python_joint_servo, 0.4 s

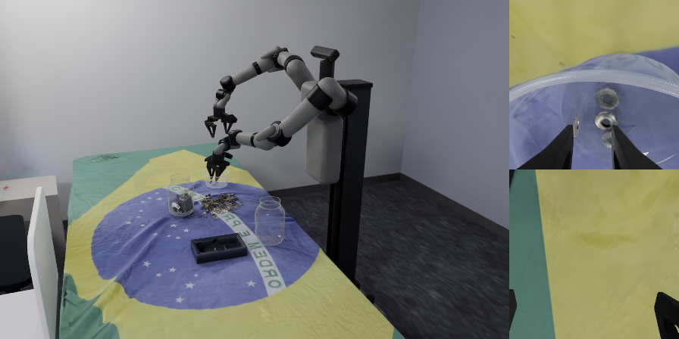R joints -54 97 -63 -95 -15 -34 -57, 306 -475 190, 0 -1 -100, 91 42 -1, 89. L joints -30 -27 -74 -54 -54 26 -67, 390 -290 33, 15 -16 -97, -66 71 -22, 24. Camera 918 1697 822, -32 -88 -34, -94 34 0
right.servo_j([-0.934, 1.684, -1.097, -1.667, -0.258, -0.585, -0.998])
right.gripper.move(0.089)
left.servo_j([-0.528, -0.477, -1.292, -0.934, -0.951, 0.449, -1.164])
left.gripper.move(0.024)

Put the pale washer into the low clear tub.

left.servo_j([-0.515, -0.478, -1.284, -0.943, -0.979, 0.449, -1.178])
left.gripper.move(0.023)
